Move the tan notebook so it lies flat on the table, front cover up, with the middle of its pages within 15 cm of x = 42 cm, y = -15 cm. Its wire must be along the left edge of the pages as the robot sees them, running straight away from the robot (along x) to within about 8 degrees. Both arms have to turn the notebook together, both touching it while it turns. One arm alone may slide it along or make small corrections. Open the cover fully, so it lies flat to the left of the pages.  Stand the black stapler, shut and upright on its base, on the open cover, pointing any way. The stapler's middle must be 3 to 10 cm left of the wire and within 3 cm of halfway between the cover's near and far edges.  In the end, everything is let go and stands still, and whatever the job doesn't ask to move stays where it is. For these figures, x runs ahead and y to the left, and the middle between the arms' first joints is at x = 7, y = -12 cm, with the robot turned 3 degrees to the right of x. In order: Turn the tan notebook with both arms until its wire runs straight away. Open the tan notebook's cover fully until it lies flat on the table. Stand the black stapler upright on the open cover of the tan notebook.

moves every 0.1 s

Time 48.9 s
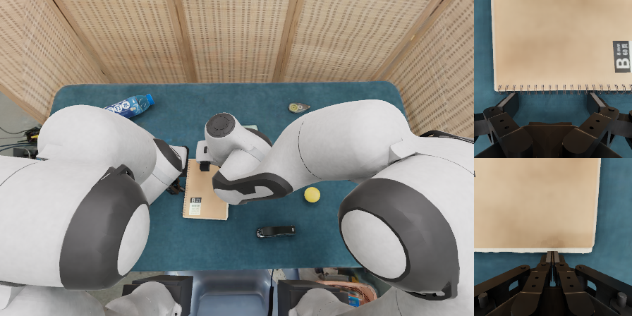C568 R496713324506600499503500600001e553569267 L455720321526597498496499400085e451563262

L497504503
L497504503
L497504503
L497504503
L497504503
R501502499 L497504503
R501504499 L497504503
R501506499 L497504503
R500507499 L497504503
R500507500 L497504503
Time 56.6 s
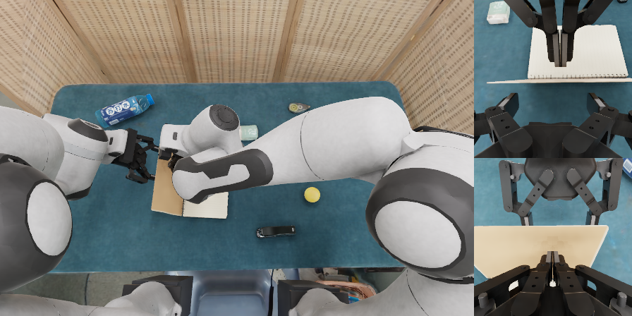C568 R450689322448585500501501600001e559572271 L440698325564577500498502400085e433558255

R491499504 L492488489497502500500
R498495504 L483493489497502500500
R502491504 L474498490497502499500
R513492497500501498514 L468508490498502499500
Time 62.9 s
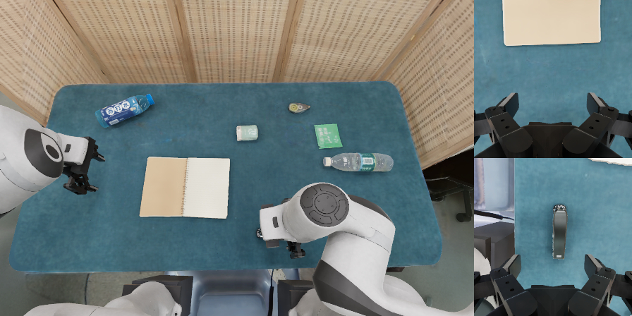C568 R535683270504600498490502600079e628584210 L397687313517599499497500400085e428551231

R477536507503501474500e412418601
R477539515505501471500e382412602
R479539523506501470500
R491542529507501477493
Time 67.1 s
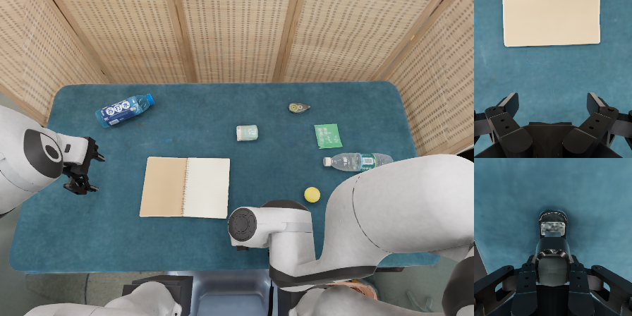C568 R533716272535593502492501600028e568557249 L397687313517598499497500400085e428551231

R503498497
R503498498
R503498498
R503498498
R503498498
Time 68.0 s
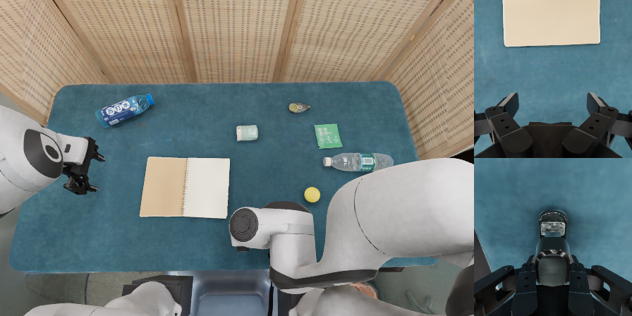C568 R534715271535594501494501600028e567557247 L397687313517598499497500400085e428551231

R502499502
hold
hold
hold
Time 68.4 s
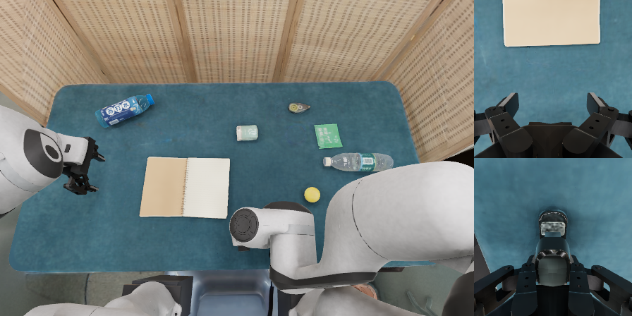C568 R534715271536593502494500600028e566556246 L397687313517598499497500400085e428551231

hold
hold
hold
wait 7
R496490502500504501490
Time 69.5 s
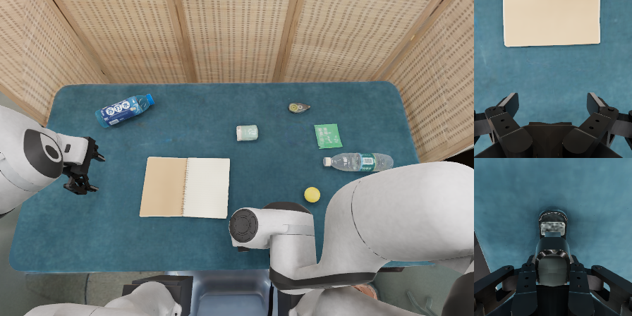C568 R534715271536593502493500600028e566556246 L397687313517598499497500400085e428551231

R493480503500509501490
R480466512501511500490
R473457520502513498490e531500490
R467459525501513498490e522503502
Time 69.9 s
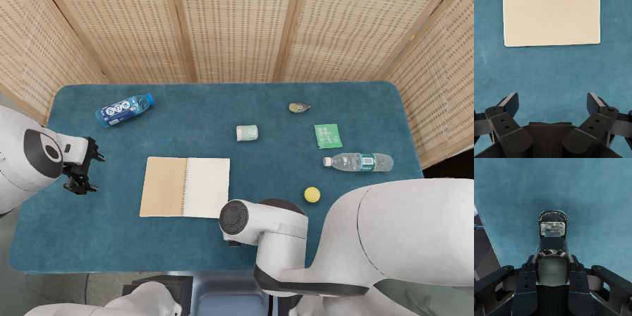C568 R529708271536593499502501600028e567554240 L397687313517598499497500400085e428551231

R458464527500513500490
R455469525500512502490
R456475523499511501490
R456480522499511500490
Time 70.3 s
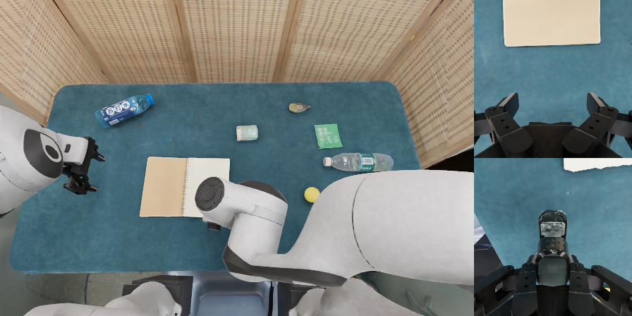C568 R516700277534594495514501599028e566554241 L397687313517598499497500400085e428551231

R458483524500510499490
R460485528501510497490e477508521
R460485530502510496490
R460486529502511496490
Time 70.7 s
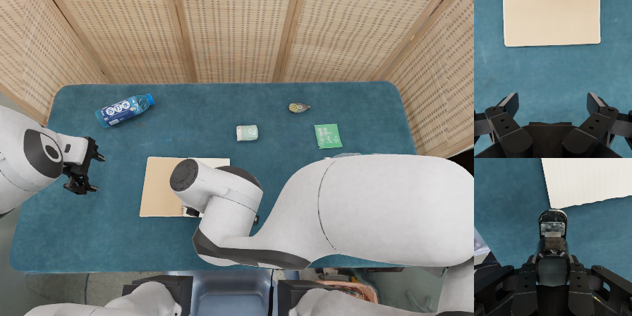C568 R501695284533594492524500597028e558556246 L397687313517598499497500400085e428551231

R457490525500512498490
R456496522498513499490
R456501522496513499490
R457505523496513499490
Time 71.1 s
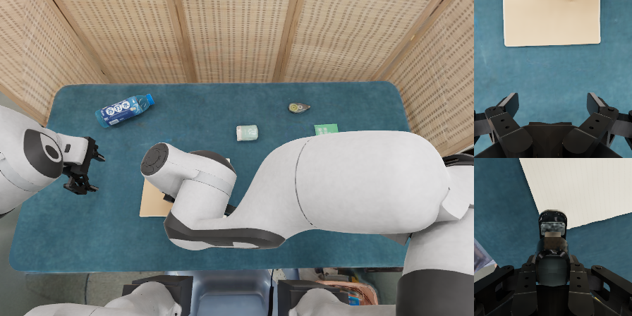C568 R489692289532594491532498595028e555560253 L397687313517598499497500400085e428551231

R457508525497513499490
R458510527498513498490
R458512529499513497490
R458513530499512497490
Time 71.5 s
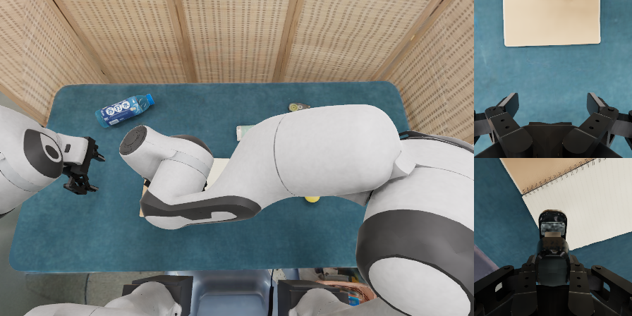C568 R473691294529594484543502590028e550568265 L397687313517598499497500400085e428551231

R458514531499512497490
R459517532500512497490
R460520532500512496490
R461523533500512496490
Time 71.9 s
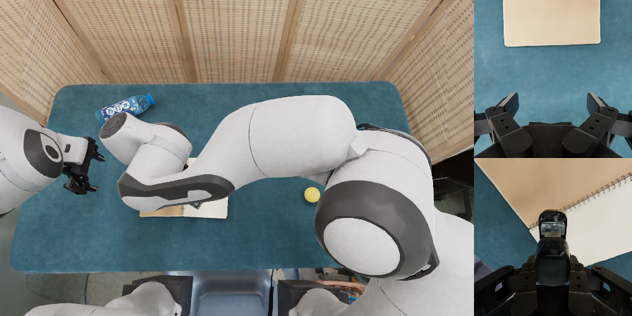C568 R459693299526594480552503585028e542578273 L397687313517598499497500400085e428551231

R463528532500512495490
R464532532501512495490e463551523
R468534530501512495490e464550519
R479530525501510495490
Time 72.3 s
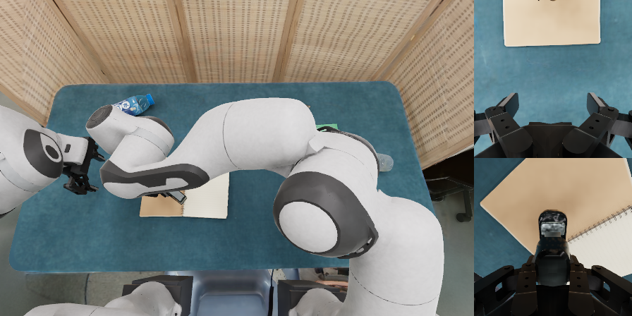C568 R447699305524594477559504580028e533588277 L397687313517598499497500400085e428551231

R487530521501510495490
R495529518501510495490
R499529517501511495490
R502527515501510495490
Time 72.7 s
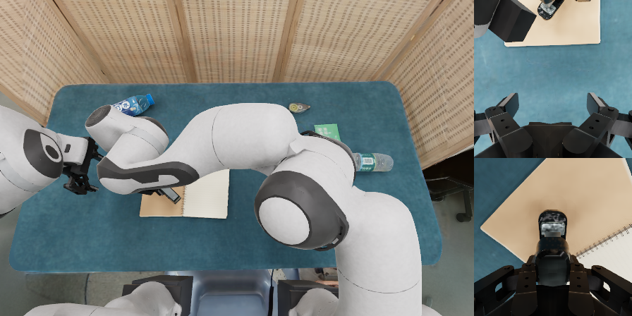C568 R442705307523594475565504576028e528595279 L397687313517598499497500400085e428551231

R503525513501507495490
R504523512501505496490
R505522511502504496490
R506518511502504496490
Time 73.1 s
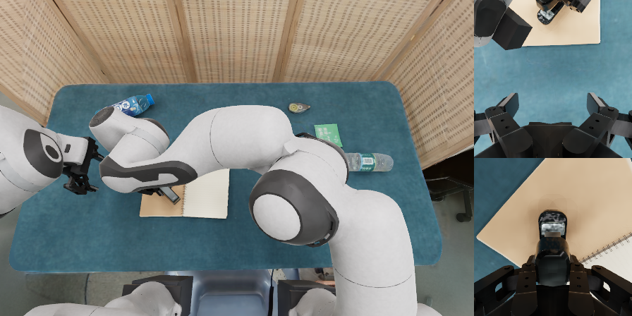C568 R442709307523594473567504574028e527598280 L397687313517598499497500400085e428551231

R507518511502503496490
R506518512503503497490
R506518512503503497490
R506519512503503497490
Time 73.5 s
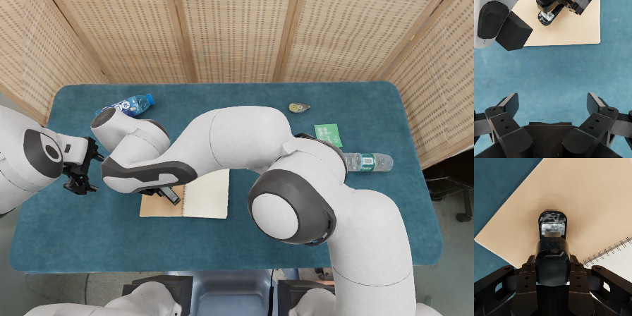C568 R442710307523593473568505573028e527599281 L397687313517598499497500400085e428551231

R506517512503502496490
R506516512503502496490
R506514512503502497490
R507513512503502497490
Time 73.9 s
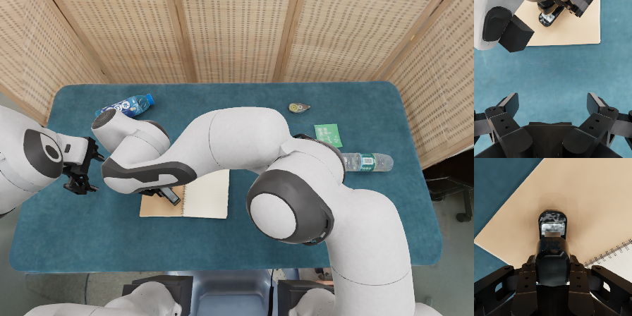C568 R442711307523593473568504573028e526600281 L397687313517598499497500400085e428551231

R507513512503502497490
R506512511503502497490
R504509507501502498490
R502504503
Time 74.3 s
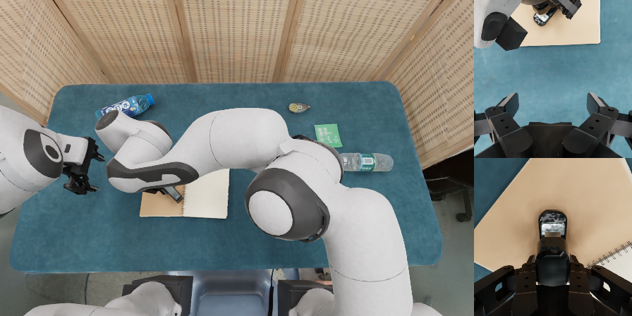C568 R443715310525594475569501572028e526602282 L397687313517598499497500400085e428551231

hold
hold
R501499499
hold
hold
R501499499
R501499499
R501499499
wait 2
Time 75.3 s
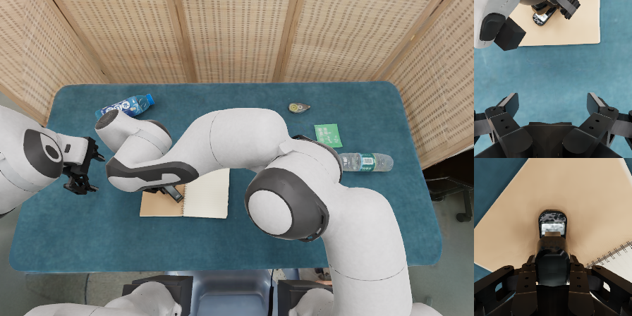C568 R443714310525593475569501572028e526602282 L397687313517598499497500400085e428551231

R501499499500500500533
R500499499500500500533
R500500499500500500533
R500500500500500500524
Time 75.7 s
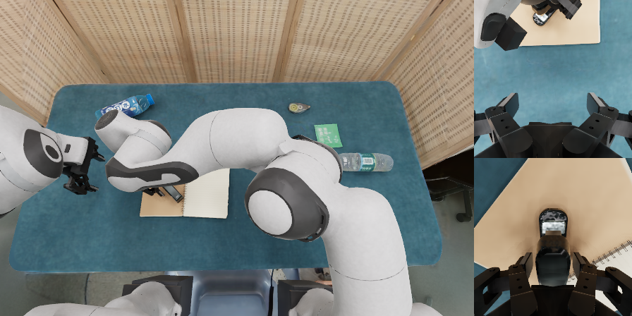C568 R443714310526593475569501572056e526602282 L397687313517598499497500400085e428551231

R500500500500500500511
hold
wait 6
R499485502502500502505
R498471504504499504505
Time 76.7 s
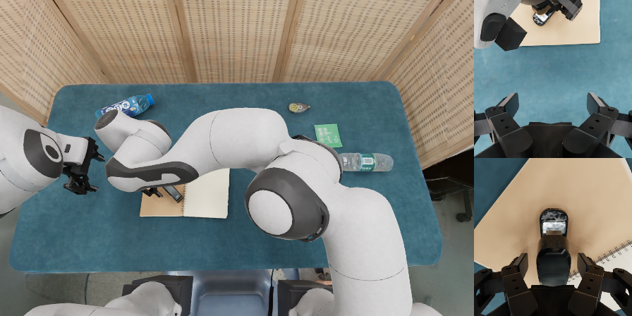C568 R443714310525593475569501572062e526602282 L397687313517598499497500400085e428551231

R501450505506499506509
R507435505508498507505
R521429501509498507509
R534430496509498507505
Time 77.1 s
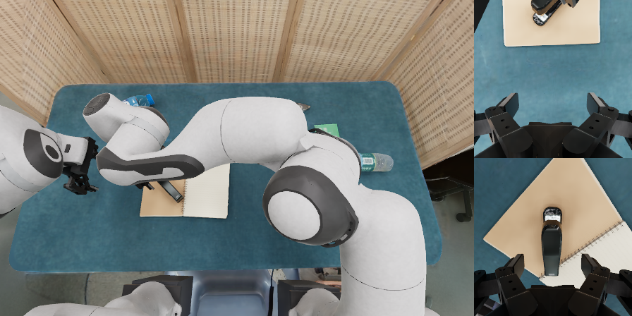C568 R442696313518596481569501573073e533591279 L397687313517598499497500400085e428551231

R550441489508498507509
R561451484507498507505
R566465482506497506509e549428443
R566476481506497505505e540435437
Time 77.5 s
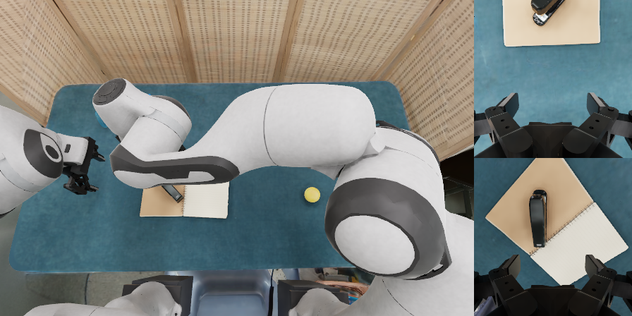C568 R454680313511599488568502573083e547574270 L397687313517598499497500400085e428551231

R562483482505498504500
R559487483505498504500
R556489484505498504500
R552491487506499504500
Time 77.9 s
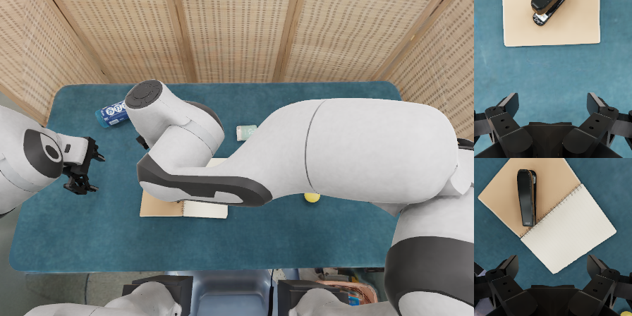C568 R467674309505599491566503575085e555562256 L397687313517598499497500400085e428551231

R545495490505499502500
R540498492506500501500
R534500494505500501500
R529500495505500501500
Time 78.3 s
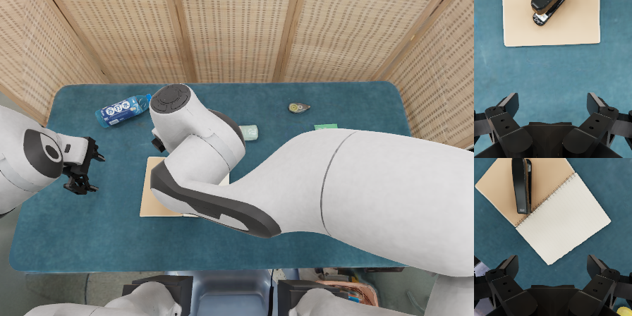C568 R476672307502600492566504575085e555555242 L397687313517598499497500400085e428551231

R528501498506500500500
R525502500506500500500
R524502501506500499500
R523502502506501500500
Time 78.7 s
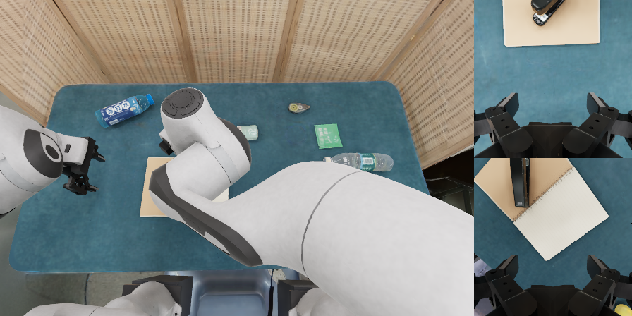C568 R480671305501600494565504576085e549552230 L397687313517598499497500400085e428551231

R522501503506501500500
R521501504505501501500
R517501504505501500500e488500474
R512501504504501501500
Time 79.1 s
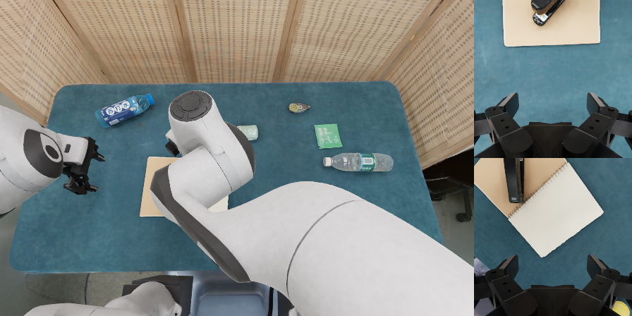C568 R483671306502600496565502576085e545552224 L397687313517598499497500400085e428551231

R509502503504501501500
R507502503503500501500
R507502502503500501500
R507502502503500501500
